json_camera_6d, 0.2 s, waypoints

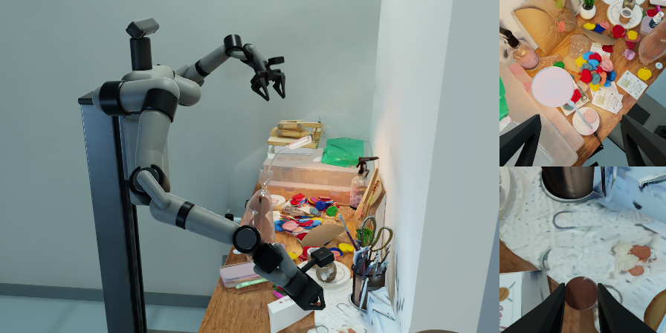R 165 330 1226, 59 60 54, 45 31 -84, 27. L 90 -248 1786, 39 88 -27, -82 20 -53, 67. Camera 794, 0 -94 -34
{"right": {"position": [0.165, 0.330, 1.226], "rotation": [0.671, -0.736, 0.086, 0.448, 0.310, -0.839], "gripper": 0.027}, "left": {"position": [0.090, -0.248, 1.786], "rotation": [0.413, -0.429, -0.803, -0.825, 0.198, -0.530], "gripper": 0.067}}

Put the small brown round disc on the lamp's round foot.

{"right": {"position": [0.166, 0.324, 1.231], "rotation": [0.665, -0.742, 0.091, 0.455, 0.305, -0.836], "gripper": 0.021}, "left": {"position": [0.090, -0.247, 1.786], "rotation": [0.413, -0.429, -0.803, -0.825, 0.197, -0.530], "gripper": 0.067}}
